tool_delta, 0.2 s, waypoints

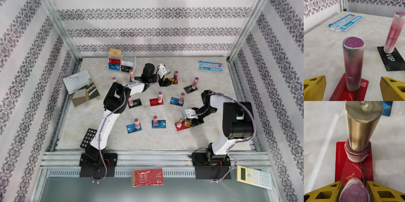R 193 923 381, -62 77 -16, -26 0 97, 23. L 110 885 691, 91 27 33, 34 0 -94, 59. Camera 957, -1 87 50, 100 2 0

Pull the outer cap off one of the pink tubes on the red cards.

R500500500500500500477 L497500501500500499499
